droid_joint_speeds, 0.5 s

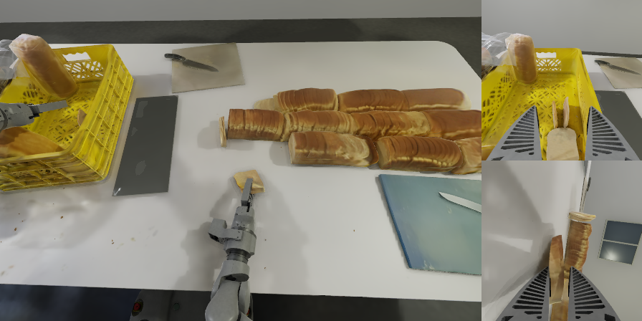R joints -44 -51 -69 -113 -30 -68 -26, 529 -256 40, 96 -14 -26, 28 12 95, 35. L joints 28 46 3 -103 -76 60 38, 709 398 242, 80 10 -59, 12 -99 0, 93. Camera 226 -250 721, 51 4 -86, 3 -100 -3

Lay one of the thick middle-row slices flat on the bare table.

[-0.27, -0.02, 0.13, -0.18, -0.14, -0.06, 0.01, 0.69, -0.01, 0.05, 0.04, 0.00, -0.05, -0.05, 0.02, 0.21]
